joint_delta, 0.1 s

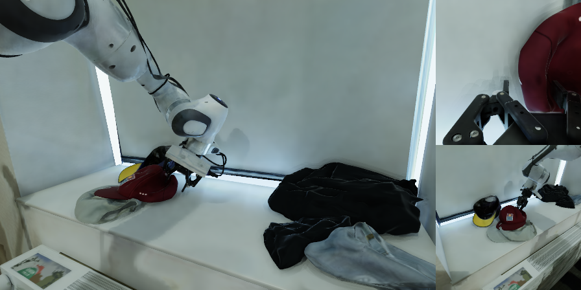R joints -14 58 -1 -71 40 119 -46, 736 -65 32, 9 54 -84, -15 84 53, 62. Camera 53 -439 325, 94 29 -20, 28 -96 -5

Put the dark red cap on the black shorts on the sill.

R500496500494500499499495
